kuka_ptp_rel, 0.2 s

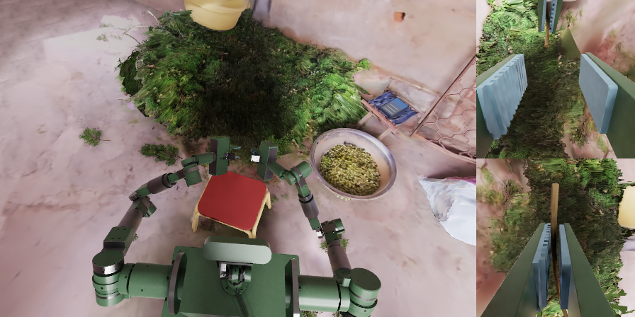R joints 147 -87 -116 -100 27 85 -60, 599 -49 374, 75 46 -47, 55 -5 83, 7. L joints -140 -83 145 -117 -25 82 30, 563 30 401, 58 -59 -56, -69 0 -73, 40. Camera -128 -4 1405, 55 2 -84, 7 -100 2

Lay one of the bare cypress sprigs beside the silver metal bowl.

R: PTP_REL {A1 -1.09, A2 0.08, A3 6.58, A4 -1.39, A5 0.29, A6 11.49, A7 4.05}
R: GRIP(0.0)
L: PTP_REL {A1 -1.83, A2 0.67, A3 -2.51, A4 -4.29, A5 -5.75, A6 13.45, A7 -8.32}
L: GRIP(54.9)
